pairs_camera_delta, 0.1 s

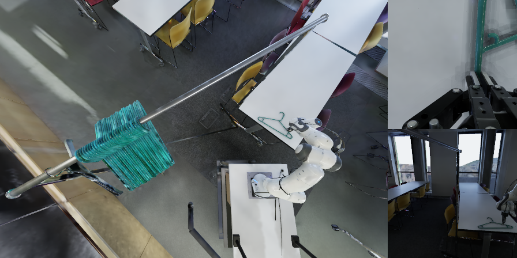R 1021 3 1332, 0 18 98, -83 56 -10, 8. Camera 1329, 0 -19 -98

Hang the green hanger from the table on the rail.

position x=-7 y=-9 z=-68 rotation rx=+0.4 ry=+1.1 rz=-0.2 grip=-8
